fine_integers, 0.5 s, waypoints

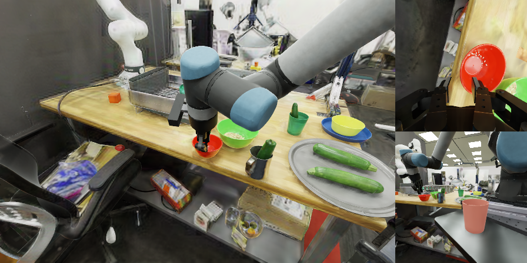R 595 273 102, 28 -24 -93, 71 -59 37, 29. Camera 181 519 454, 74 -39 -54, -46 -89 2
59503,27285,10216,25217,11820,2212,2947

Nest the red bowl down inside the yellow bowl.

61176,26505,5624,25227,11809,2215,2962
